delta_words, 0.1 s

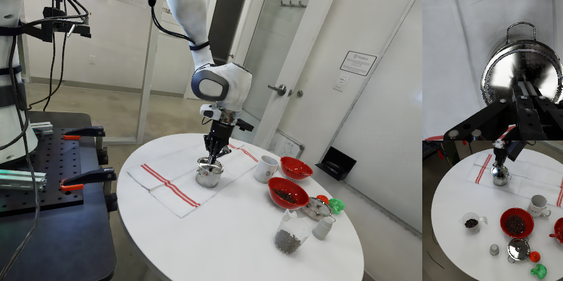R 105 395 674, -1 100 0, 67 0 -74, 2. Camera 490, 11 42 90, 97 -26 0

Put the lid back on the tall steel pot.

R right 6 down 7 away 4 tipaway 0 close 2
